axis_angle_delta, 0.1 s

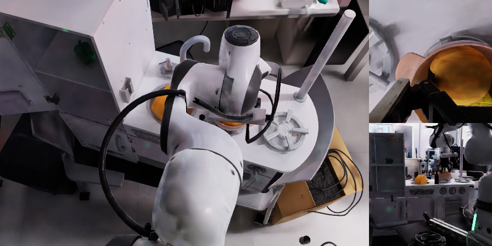R 708 -198 65, -2 -8 -100, 14 99 -8, 59. Camera 267 -62 904, 45 1 -89, 1 -100 0

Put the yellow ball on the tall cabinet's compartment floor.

position: -0.4 0.0 3.5; rotation: 0.43 -0.74 -0.52 0.9; gripper: 1.8
